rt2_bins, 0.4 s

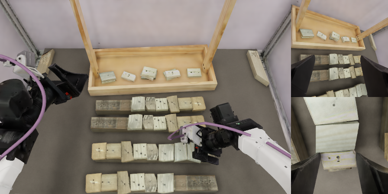R 228 -196 65, 5 44 -89, 99 -12 0, 66. L 355 225 336, 93 -30 -20, -13 -81 57, 88. Camera -20 6 875, 51 1 -86, 1 -100 -1

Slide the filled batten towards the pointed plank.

0 129 127 130 127 124 129 3 128 128 128 128 128 128 0
